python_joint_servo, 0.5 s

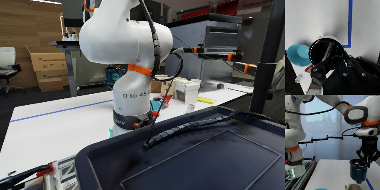R joints -7 3 -9 -126 0 131 79, 521 -155 248, 1 -1 -100, 100 -9 1, 13. Camera -372 213 376, 79 -54 -31, -56 -83 0
arm.servo_j([-0.125, 0.058, -0.163, -2.195, -0.003, 2.279, 1.372])
arm.gripper.move(0.013)

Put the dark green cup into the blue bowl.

arm.servo_j([-0.299, -0.260, -0.294, -2.601, -0.106, 2.364, 1.511])
arm.gripper.move(0.000)
